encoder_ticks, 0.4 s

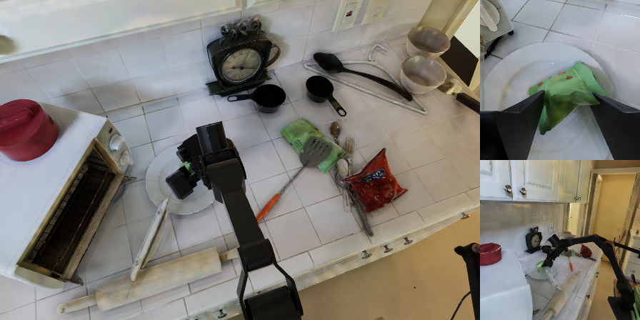R joints -29 121 100 -31 -17 -17, 507 -220 51, 65 -3 -76, -9 -100 -3, 53. Camera 151 -20 773, 34 -36 -87, -72 -69 0
1723,3428,3184,1701,1860,1852,53

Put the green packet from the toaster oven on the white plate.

1723,3425,3174,1709,1860,1852,49
